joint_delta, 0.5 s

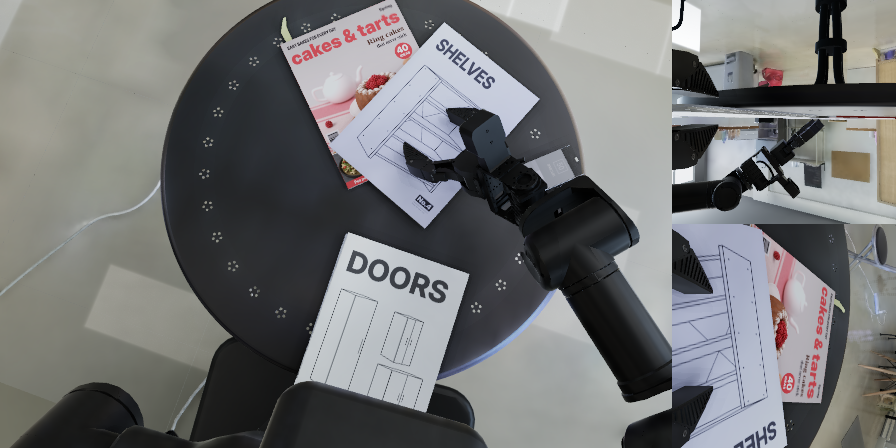R joints -33 -34 51 -92 -36 34 15, 541 -16 16, 45 62 -64, 81 -58 0, 86. L joints 58 21 -30 -94 84 -18 -57, 69 75 5, 86 -50 -4, 3 -2 100, 27. Camera 154 34 1048, 19 5 -98, 26 -97 0

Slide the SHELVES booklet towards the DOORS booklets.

R492488488459477556487499 L500500500500500500499473
